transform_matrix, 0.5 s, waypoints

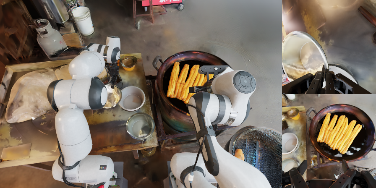R 348 -304 448, 48 1 -88, 0 -100 -2, 90. L 557 205 189, -38 14 -91, 88 -23 -41, 5. Camera -95 -13 1162, 52 2 -86, -1 -100 -2
right matrix: 0.880 -0.003 0.475 0.348 -0.011 -1.000 0.014 -0.304 0.475 -0.018 -0.880 0.448; gripper: 0.090
left matrix: 0.266 0.884 -0.384 0.557 0.964 -0.231 0.136 0.205 0.032 -0.406 -0.913 0.189; gripper: 0.005

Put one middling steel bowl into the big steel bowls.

left matrix: -0.075 0.917 -0.392 0.572 0.997 0.071 -0.025 0.093 0.004 -0.392 -0.920 0.184; gripper: 0.000
